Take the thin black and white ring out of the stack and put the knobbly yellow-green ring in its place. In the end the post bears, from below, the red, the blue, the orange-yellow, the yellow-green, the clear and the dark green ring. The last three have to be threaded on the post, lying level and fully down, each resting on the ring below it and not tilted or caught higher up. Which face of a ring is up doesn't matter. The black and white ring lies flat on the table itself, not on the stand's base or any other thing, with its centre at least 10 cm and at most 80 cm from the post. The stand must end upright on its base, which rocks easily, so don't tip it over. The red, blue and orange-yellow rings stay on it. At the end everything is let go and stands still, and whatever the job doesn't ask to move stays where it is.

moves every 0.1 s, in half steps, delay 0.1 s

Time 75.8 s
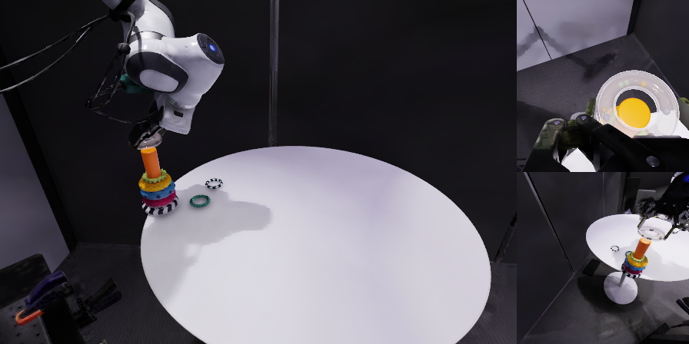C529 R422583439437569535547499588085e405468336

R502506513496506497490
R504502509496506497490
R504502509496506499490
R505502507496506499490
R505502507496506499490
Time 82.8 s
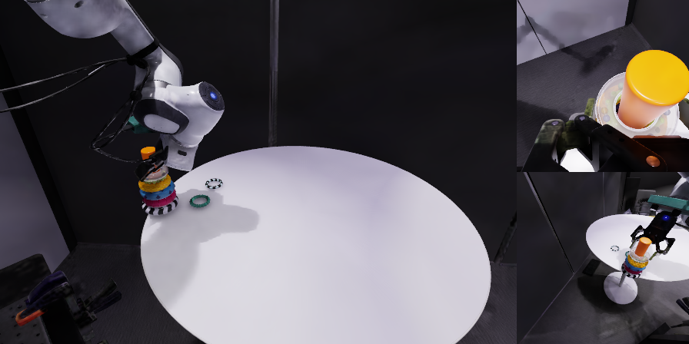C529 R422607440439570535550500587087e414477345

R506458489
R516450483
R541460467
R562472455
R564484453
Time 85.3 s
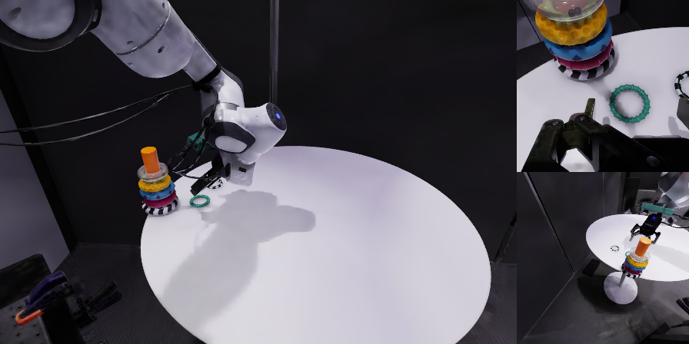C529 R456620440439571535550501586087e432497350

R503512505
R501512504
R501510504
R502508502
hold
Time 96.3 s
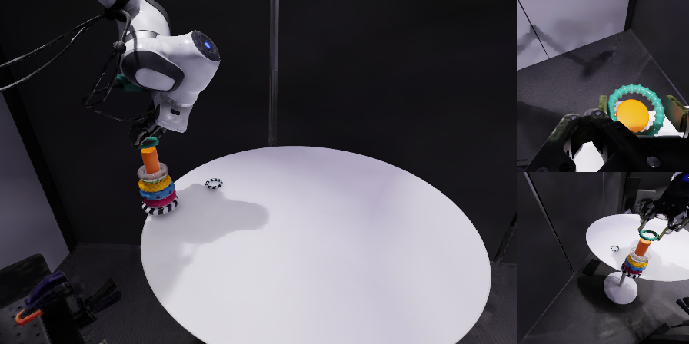C529 R422583439439571535550500587064e404468336

R502538509
R504540511
R504548513
R504554513
R502548513
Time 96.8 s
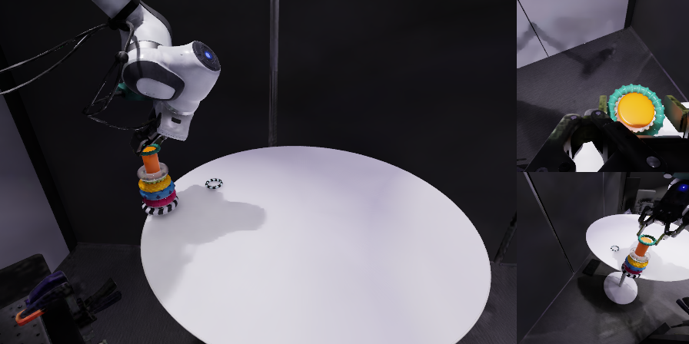C529 R422588439440571535550500586064e406469338

R502546513
R502542513
R504538513
R503534515
R502530513
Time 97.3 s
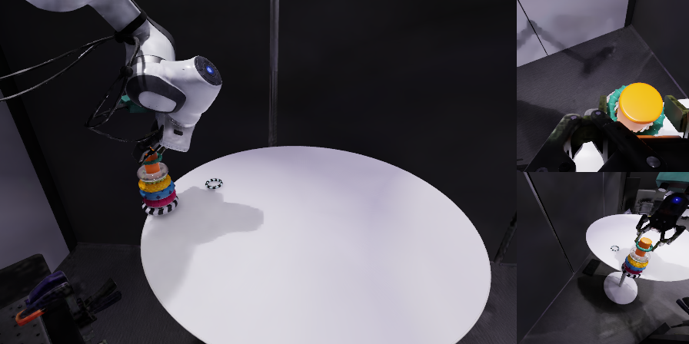C529 R422595439439571535551500586064e409472340

R500530510
R498528510
R499530508
R499524508
R499520508
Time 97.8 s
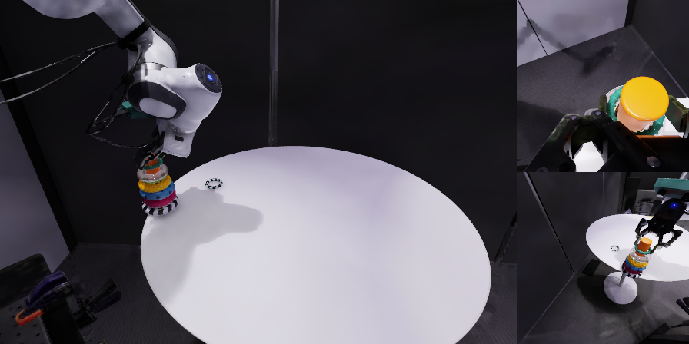C529 R422598439439571536550500586064e410473341

R499516508
R499514508
R499512508
R499512508
R500508508
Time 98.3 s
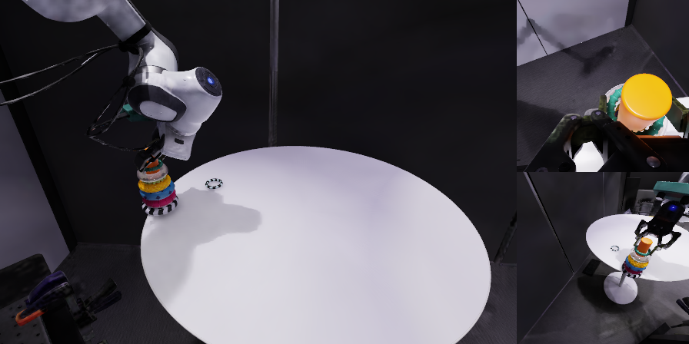C529 R422600439439571535550500586064e411474342

R500504508
R503500507
R503498505
hold
hold
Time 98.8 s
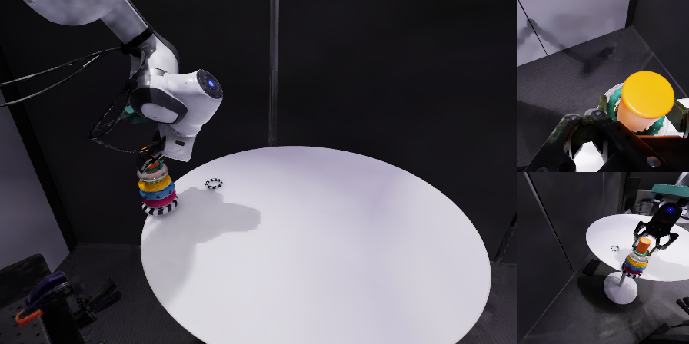C529 R422601440439571535550500587064e412475343

hold
hold
hold
hold
hold
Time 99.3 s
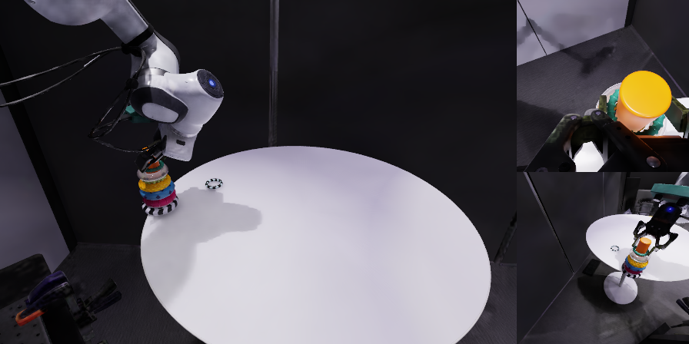C529 R422601440439571536550500587064e412475343

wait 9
R498498498500500500514
R498498498500500500511
R498498498500500500511
R498498498500500500505
R500500498
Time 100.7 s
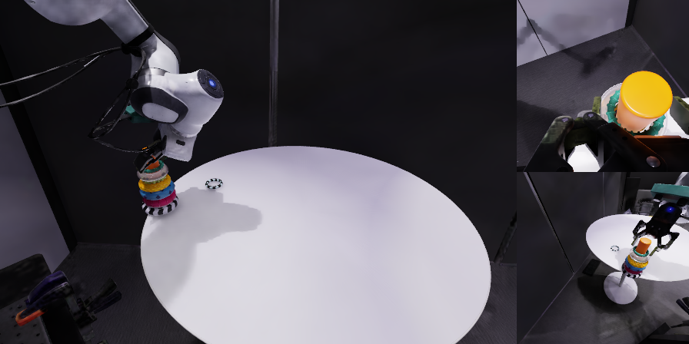C529 R422600440439570535550500587075e412474343

hold
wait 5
R503482496500500500512
R505464495500500500512
R530444481500500500510
R553430467
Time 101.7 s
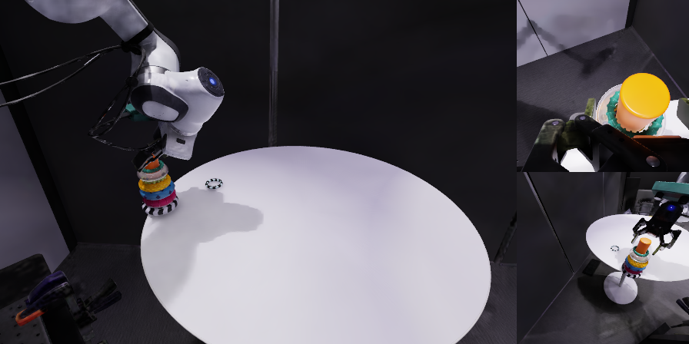C529 R422598440438570536550499587087e411474342

R574426455
R585426449
R574440455
R560454463
R535476478
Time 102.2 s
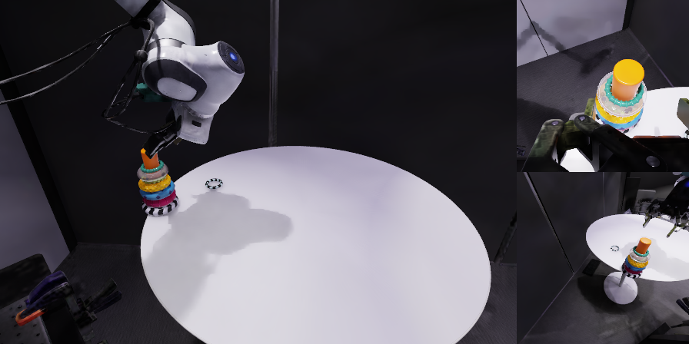C529 R435585432438570537550498587087e409470336

R516490489
R505500497
R502504498
R502504498
R502504498
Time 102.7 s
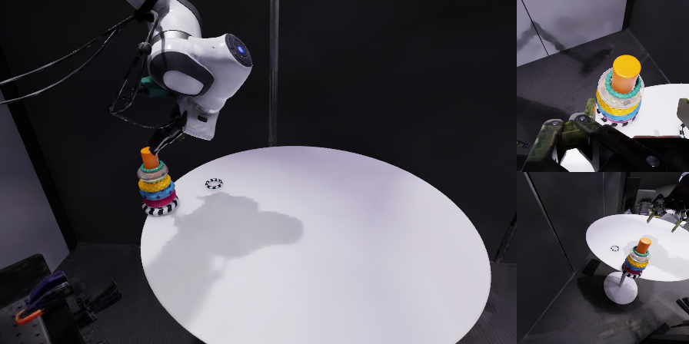C529 R438582430438570537550498587087e409469334

hold
hold
hold
hold
R504502501
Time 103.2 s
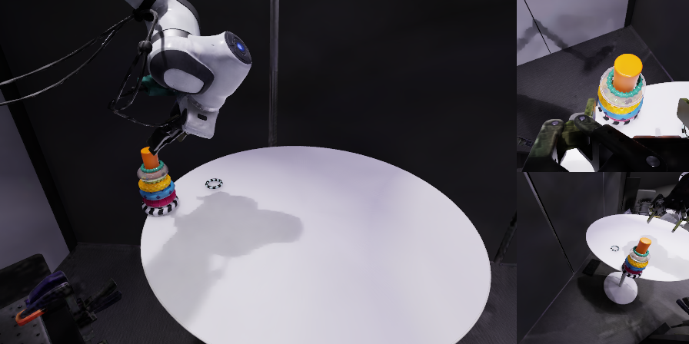C529 R438583430439571535550500587087e409469334

R504502501
R502504502
R502504502
hold
hold
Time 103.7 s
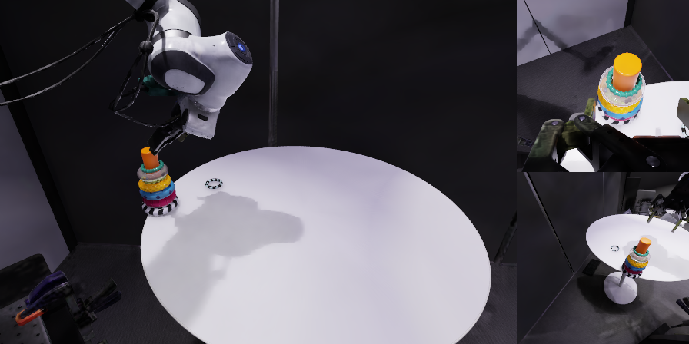C529 R438583430439571535550500587087e409469334

hold
hold
hold
hold
hold
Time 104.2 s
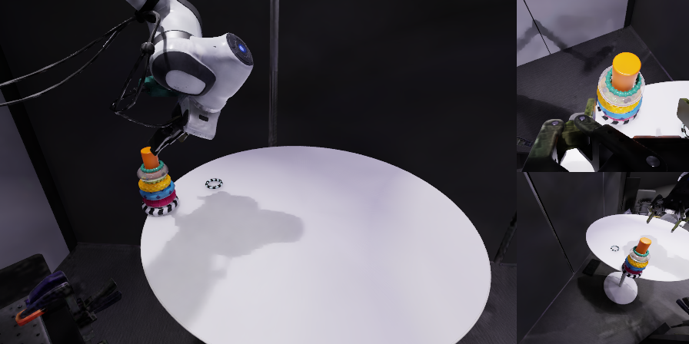C529 R438583430439570535550500587087e410470334

hold
hold
hold
hold
hold
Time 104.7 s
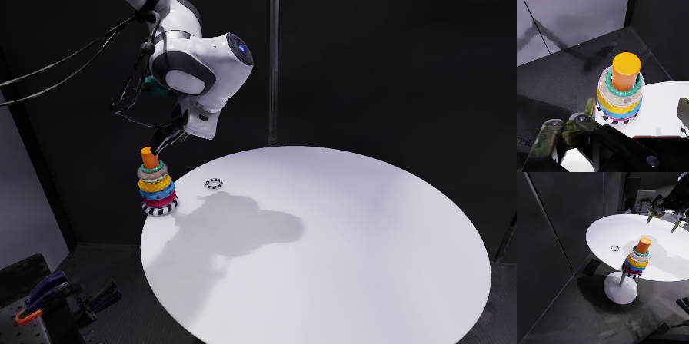C529 R438583430438570535550500587087e410470334

hold
hold
hold
hold
hold
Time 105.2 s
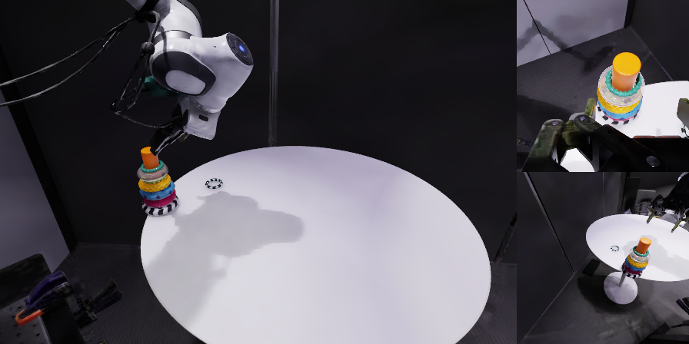C529 R438583430438570535550500587087e410470334

done
